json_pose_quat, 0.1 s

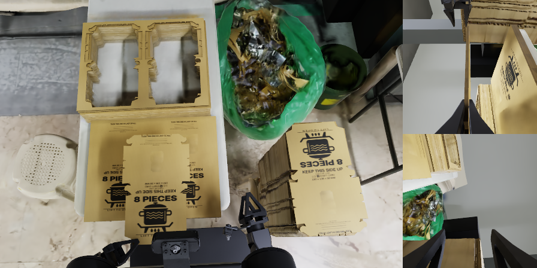R 237 -205 199, 98 18 -4, 7 -16 98, 49. L 115 161 161, 49 -87 0, 0 0 -100, 4. Camera 80 -48 1324, 32 -2 -95, -4 -100 0
{"right": {"position": [0.237, -0.205, 0.199], "rotation": [0.396, 0.506, 0.513, 0.569], "gripper": 0.049}, "left": {"position": [0.115, 0.161, 0.161], "rotation": [0.178, -0.181, 0.684, -0.684], "gripper": 0.004}}

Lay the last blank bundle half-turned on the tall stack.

{"right": {"position": [0.211, -0.182, 0.183], "rotation": [0.349, 0.453, 0.570, 0.590], "gripper": 0.050}, "left": {"position": [0.107, 0.174, 0.170], "rotation": [0.174, -0.174, 0.685, -0.685], "gripper": 0.000}}
